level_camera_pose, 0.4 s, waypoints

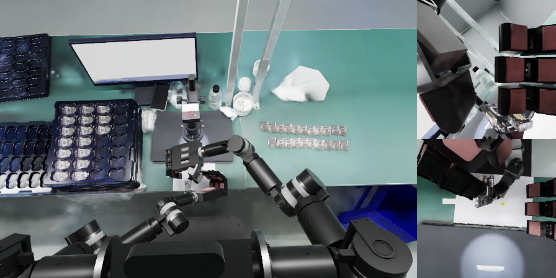R -69 1358 325, -26 54 -80, -48 64 60, 74, tips -31 89 162, -12 167 191, -17 191 168, -15 210 139. L -3 1398 369, -23 74 64, -91 7 -41, 0, tips -14 -101 156, -23 -89 112, -29 -107 89, -29 -126 65. Camera 1466, 1 94 34, 100 -1 0
R483840331474554420452564560074t500500500i500500500m500500500r500500500 L499849342477574564409507459000t500500500i500500500m500500500r500500500

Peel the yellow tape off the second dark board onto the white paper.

R484843331473554420452565560074t500500501i501500500 Lm501501499
